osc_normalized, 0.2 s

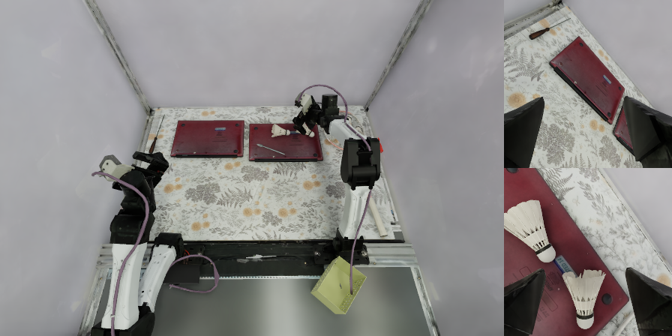R 574 -196 119, 63 60 -49, 77 -57 28, 86. L 220 344 314, 90 38 -22, 43 -66 61, 87. Camera -185 6 982, 50 2 -86, 0 -100 -2

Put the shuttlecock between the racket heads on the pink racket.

[0.011, 0.150, -0.001, 0.016, 0.011, 0.145, -1.00, 0.000, 0.000, 0.000, 0.000, 0.000, 0.000, -1.00]
